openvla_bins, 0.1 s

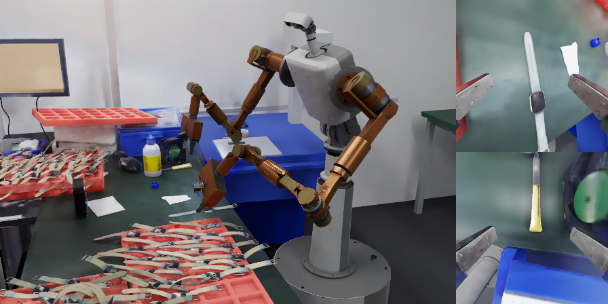R -191 -16 2277, -18 95 26, -42 -31 85, 84. L -113 181 1805, -53 66 54, -15 -70 70, 84. Camera 860, 0 -94 -34

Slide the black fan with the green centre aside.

128 123 127 127 126 129 254 128 128 128 128 128 128 254
